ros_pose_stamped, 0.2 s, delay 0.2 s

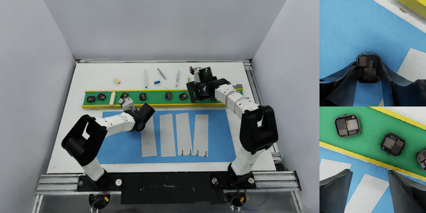R 404 -171 110, 53 17 -83, 31 -95 1, 54. L 296 180 33, 57 39 -72, 53 -85 -5, 36. Camera -162 26 962, 52 0 -86, -1 -100 -1
right_pose: {position: {x: 0.4044, y: -0.1715, z: 0.1104}, orientation: {x: -0.944, y: -0.153, z: -0.288, w: 0.043}}
right_gripper: {position: 0.0538}
left_pose: {position: {x: 0.2964, y: 0.1800, z: 0.0332}, orientation: {x: -0.894, y: -0.245, z: -0.355, w: 0.123}}
left_gripper: {position: 0.0362}

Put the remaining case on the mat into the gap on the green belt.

right_pose: {position: {x: 0.4044, y: -0.1715, z: 0.1106}, orientation: {x: -0.944, y: -0.153, z: -0.288, w: 0.043}}
right_gripper: {position: 0.0545}
left_pose: {position: {x: 0.3520, y: 0.1346, z: 0.1037}, orientation: {x: -0.898, y: -0.226, z: -0.365, w: 0.098}}
left_gripper: {position: 0.0295}
